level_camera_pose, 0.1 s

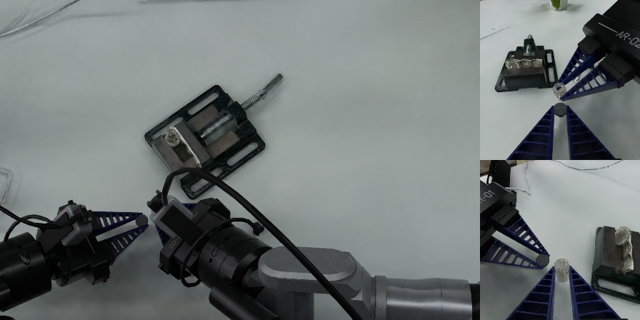R -119 958 178, -66 57 50, 60 -1 80, 21. L -151 958 165, 81 38 44, 49 -5 -87, 18. Camera 1012, 0 96 26, 100 0 0
R470740295434557550560499580021 L462740291581538544549495413018

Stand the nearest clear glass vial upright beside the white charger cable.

R469741295428544554560500580013 L462740291582538544549495413012
